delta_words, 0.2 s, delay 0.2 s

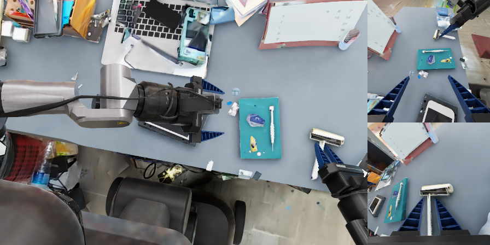R 260 845 27, -25 57 79, 84 53 -11, 25. L -8 775 117, 78 63 -2, -2 0 -100, 100. Camera 863, -13 98 12, 99 13 0

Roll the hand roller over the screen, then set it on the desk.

R left 3 down 3 away 4 tipaway 0 close 1 L left 10 up 5 away 1 cw 1 tipright 1 open 1
